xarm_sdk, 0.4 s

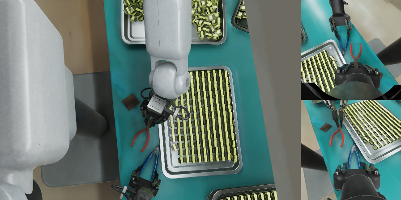R 241 -215 7, 19 44 -88, 89 -46 -3, 50. L 259 -68 61, -23 -35 -91, -84 54 1, 13. Camera 255 -144 1098, 2 15 -99, 99 -11 0
right.set_servo_cartesian([241.2, -215.3, 7.4, -177.9, -28.5, 61.6])
right.set_gripper_position(471)
left.set_servo_cartesian([259.0, -68.0, 61.2, 179.6, -24.7, -122.3])
left.set_gripper_position(127)

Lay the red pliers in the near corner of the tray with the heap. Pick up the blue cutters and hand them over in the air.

right.set_servo_cartesian([230.6, -230.1, 65.8, -177.5, -28.1, 63.0])
right.set_gripper_position(235)
left.set_servo_cartesian([262.4, -4.3, 84.5, 179.5, -25.1, -95.6])
left.set_gripper_position(0)
